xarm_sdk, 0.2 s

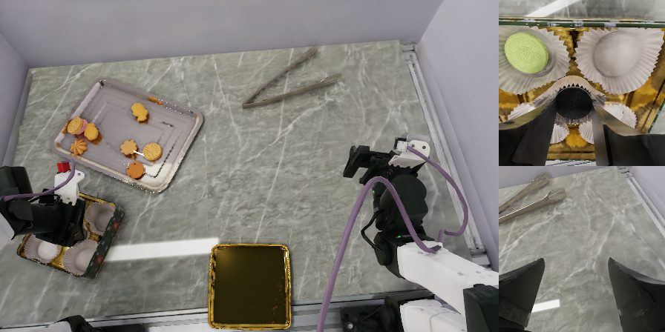R 344 -317 118, 97 -16 -18, -18 -98 -8, 83. L 242 377 34, 27 -11 -96, -38 -93 0, 45. Camera 47 -30 790, 39 -1 -92, -7 -100 -2
right.set_servo_cartesian([343.8, -316.6, 118.0, -156.5, -78.4, -33.6])
right.set_gripper_position(850)
left.set_servo_cartesian([242.0, 377.2, 33.5, 179.8, -17.0, -22.1])
left.set_gripper_position(463)

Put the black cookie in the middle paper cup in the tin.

right.set_servo_cartesian([344.0, -316.5, 118.2, -156.3, -78.5, -33.7])
left.set_servo_cartesian([250.0, 380.4, 35.5, 180.2, -17.4, -21.7])
left.set_gripper_position(0)
